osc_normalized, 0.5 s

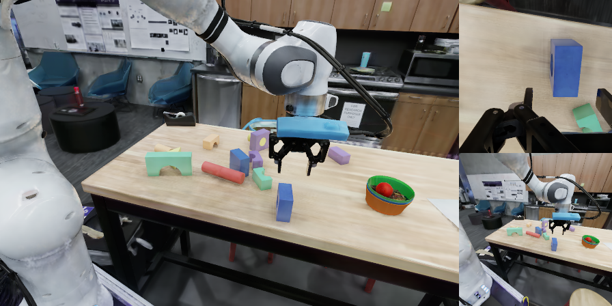R 437 -317 140, 2 -1 -100, -33 95 -1, 70. Camera -122 -418 494, 78 40 -49, 47 -88 2

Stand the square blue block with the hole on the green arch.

[-0.040, 0.042, -0.304, 0.007, 0.023, 0.008, -0.45]
